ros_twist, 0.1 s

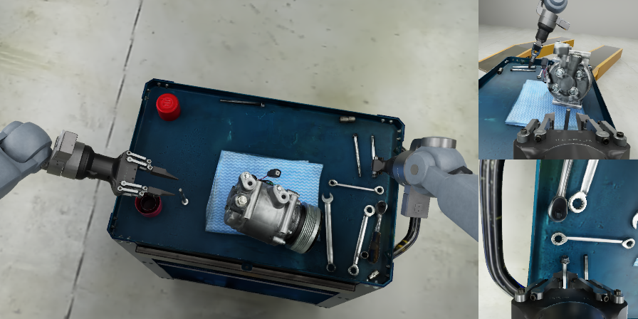R 565 -246 11, 33 17 -93, -13 98 14, 7. L 406 186 107, 1 -93 -38, -100 -4 6, 33. Camera 129 -8 1160, 32 6 -94, 18 -98 0

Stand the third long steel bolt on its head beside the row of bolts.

right_twist: {linear: {x: -0.011, y: -0.002, z: 0.061}, angular: {x: 0.00, y: 0.00, z: 0.00}}
right_gripper: {position: 0.000}
left_twist: {linear: {x: 0.009, y: 0.004, z: 0.043}, angular: {x: -0.08, y: 0.20, z: 0.23}}
left_gripper: {position: 0.033}
